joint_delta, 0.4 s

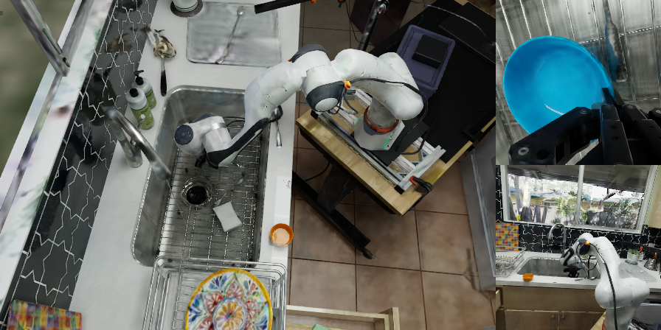R joints -29 53 -1 -79 -15 121 40, 557 -389 64, -28 -13 -95, 83 47 -31, 4. Camera 951 300 1492, -31 -34 -89, -75 66 0

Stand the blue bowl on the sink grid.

R498509496502491522492496
